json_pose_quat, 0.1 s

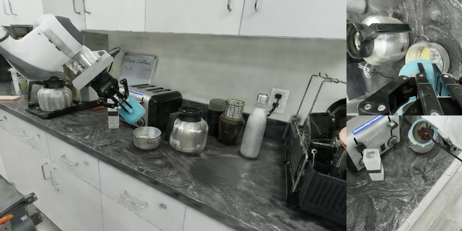R 512 44 180, 52 -43 -74, -68 31 -66, 15. Camera 128 -470 394, 74 58 -35, 64 -77 8
{"arm": {"position": [0.512, 0.044, 0.180], "rotation": [0.123, -0.478, 0.800, -0.341], "gripper": 0.015}}

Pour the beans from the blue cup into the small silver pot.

{"arm": {"position": [0.519, 0.033, 0.186], "rotation": [0.115, -0.478, 0.790, -0.367], "gripper": 0.000}}
